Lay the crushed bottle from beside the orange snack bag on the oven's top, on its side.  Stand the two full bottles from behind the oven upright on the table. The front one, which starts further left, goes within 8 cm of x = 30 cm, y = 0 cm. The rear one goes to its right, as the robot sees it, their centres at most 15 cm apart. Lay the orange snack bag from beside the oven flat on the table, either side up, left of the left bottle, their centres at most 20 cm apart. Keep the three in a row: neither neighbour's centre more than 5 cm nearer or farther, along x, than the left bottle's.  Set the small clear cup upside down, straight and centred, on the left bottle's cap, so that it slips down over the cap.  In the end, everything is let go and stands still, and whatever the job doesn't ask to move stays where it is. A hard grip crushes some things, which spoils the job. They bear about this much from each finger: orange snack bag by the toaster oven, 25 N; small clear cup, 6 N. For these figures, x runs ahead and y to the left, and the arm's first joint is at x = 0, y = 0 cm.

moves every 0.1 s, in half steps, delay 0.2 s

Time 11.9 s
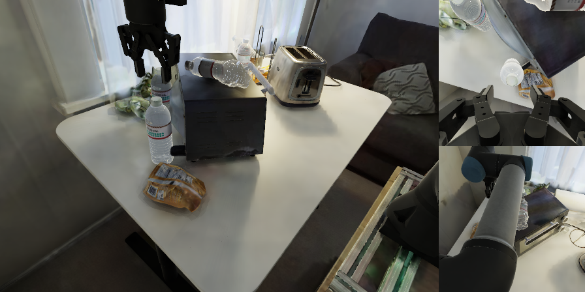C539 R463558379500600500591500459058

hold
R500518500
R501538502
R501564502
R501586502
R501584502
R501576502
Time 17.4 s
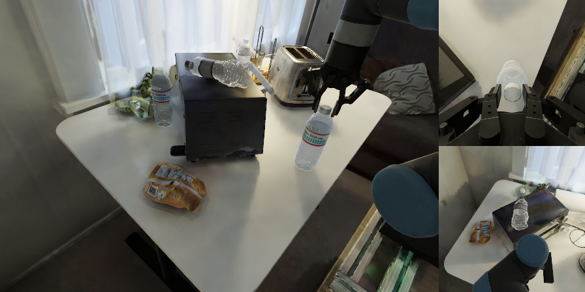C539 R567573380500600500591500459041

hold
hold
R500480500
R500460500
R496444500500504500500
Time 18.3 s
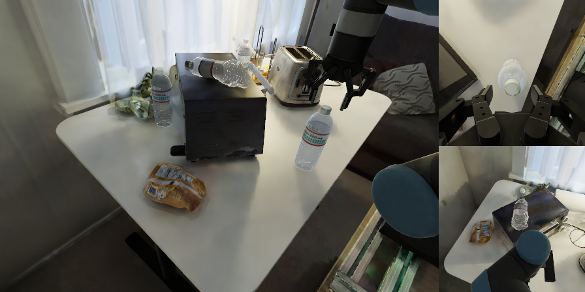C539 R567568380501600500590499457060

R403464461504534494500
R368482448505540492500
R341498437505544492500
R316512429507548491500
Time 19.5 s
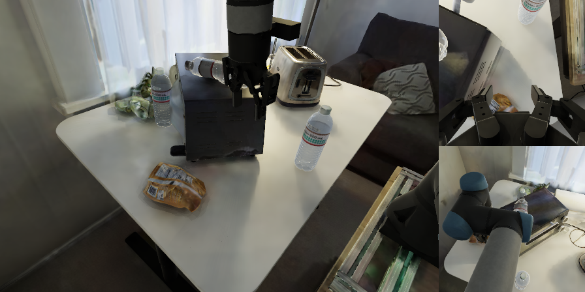C539 R513566361513599503556495417062

R280570457509552488500
R283582467509552488500
R286592474509554488500
R303602481507552489500
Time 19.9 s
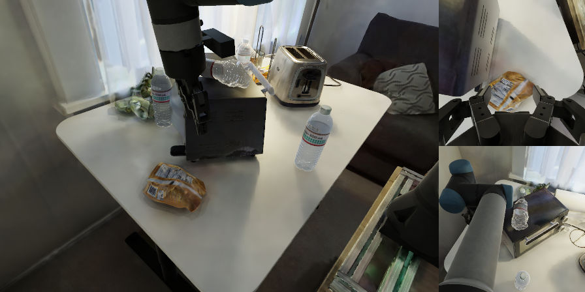C539 R486573355518598503536496407065

R320608485507552489500
R357610489505546492500
R390610491505540492500
R427594493504530494500
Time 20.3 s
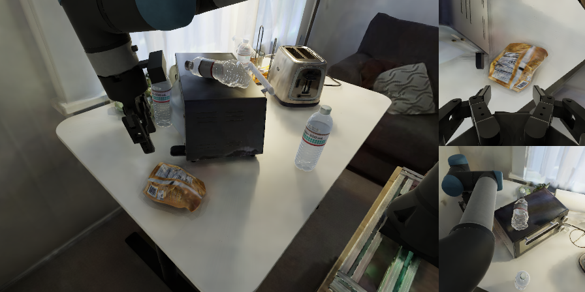C539 R462584353523597501515498401065

R455578493502520495500
R475558494501512497500
R485542495499506498500
R492526495
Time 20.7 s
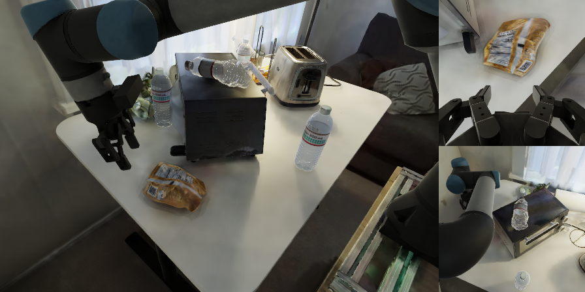C539 R452596353526597500501500400065

R494516496
R496510495
R496506495
R497504497
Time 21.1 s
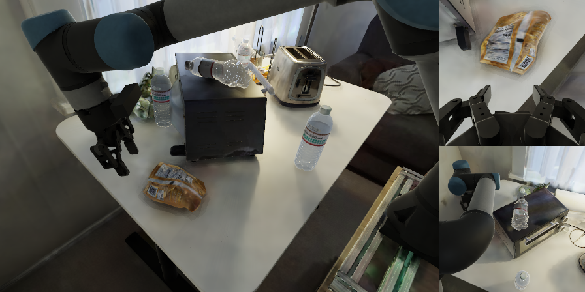C539 R451599353526596499499500400065

R497502497
hold
hold
hold
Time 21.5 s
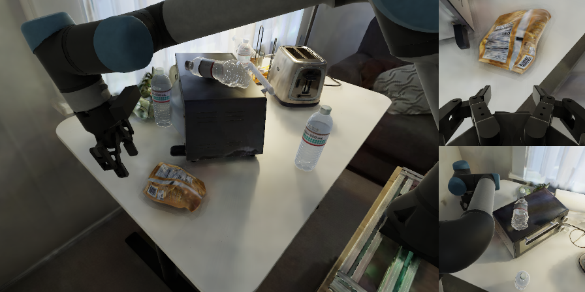C539 R450600352526597499499499400065

hold
hold
R503518503502504499490
R504540505502508499490
R505570509502516499490
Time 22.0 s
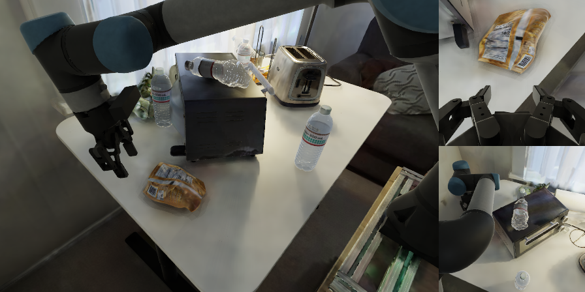C539 R450600352526597499499499400065

R509598512500520500490
R521594511500520500500
R533582509500516500500
R555558503500510500500
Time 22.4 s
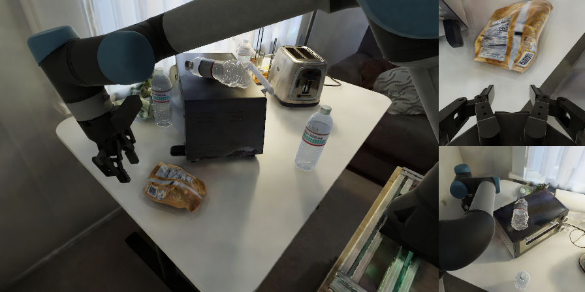C539 R450607353526597498494500400055

R573536497500504500500
R597518490500496500500
R613506484500490500500
R632500481500486500500
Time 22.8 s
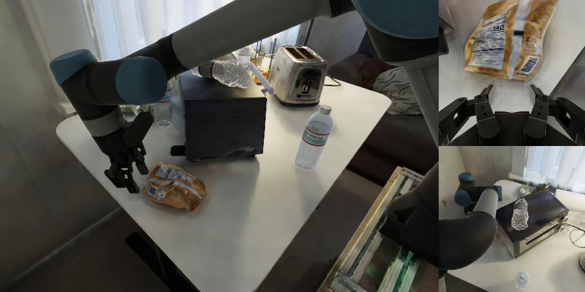C539 R456615353526597497489500401055

R646498480500482500500
R657496481500480500500
R662496483500480500500
R665496486500478500500
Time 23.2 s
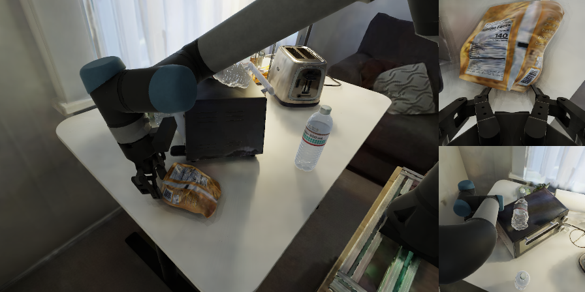C539 R470616350526597498494500400055

R666496488500478500500
R667496492500478500500
R669498496500478500500
R659498499500480500500
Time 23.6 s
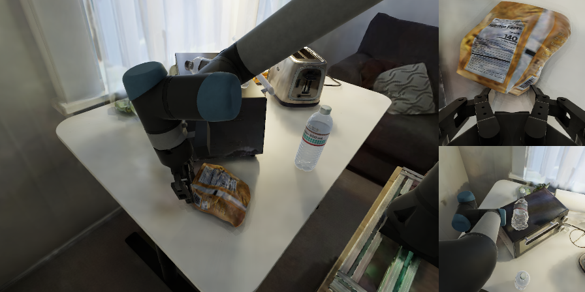C539 R489616348526597501504500400055

R652498502500480500500
R625498503500484500500
R599498504500488500500
R570498506500492500500
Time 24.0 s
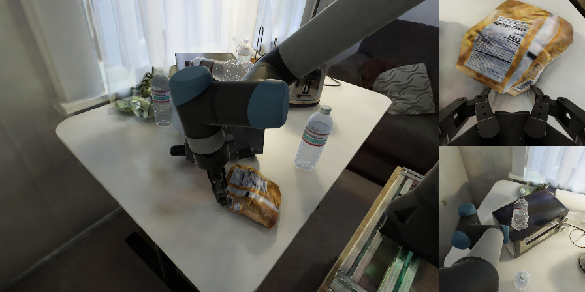C539 R508616347526597503513499401055

R549498505
R530498506
R518498504
R512498504
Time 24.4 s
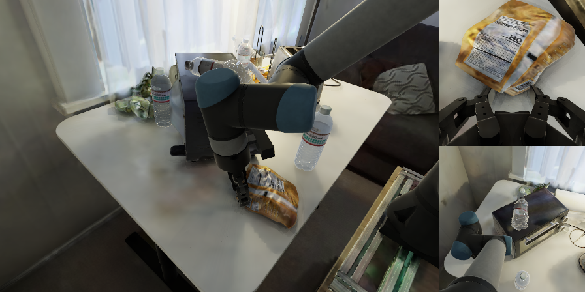C539 R518616347526597504517499401055

R508498504
R505498502
R503498503
R503498503
